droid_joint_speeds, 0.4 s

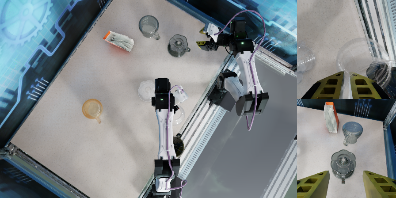R joints -52 50 43 -46 -52 -50, 232 -388 211, 85 19 -50, 25 -97 5, 47. L joints -56 115 110 -84 17 54, 178 -41 167, -21 -17 -96, -92 36 14, 7. Camera 191 149 1394, 7 -14 -99, -84 -54 1

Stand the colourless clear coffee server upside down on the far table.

[0.27, -0.25, -0.13, 0.12, -0.09, 0.79, 0.48, 0.16, -0.18, -0.13, 0.21, 0.20, -0.58, 1.00]
